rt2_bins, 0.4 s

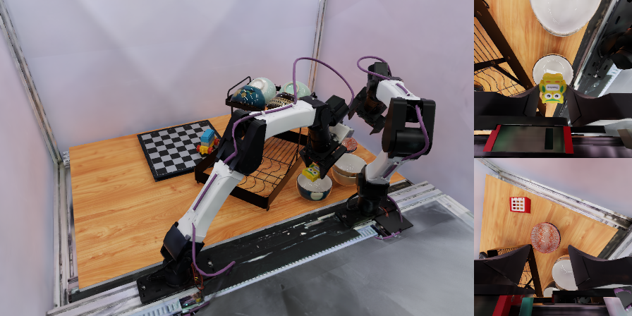R 237 -450 170, 49 -45 -74, -86 -40 -32, 86. L 133 -196 116, 14 -39 -91, -97 -24 -5, 55. Camera -548 381 775, 74 -33 -58, -40 -92 0

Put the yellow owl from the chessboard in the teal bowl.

0 128 128 128 128 128 128 0 130 123 116 130 130 127 126
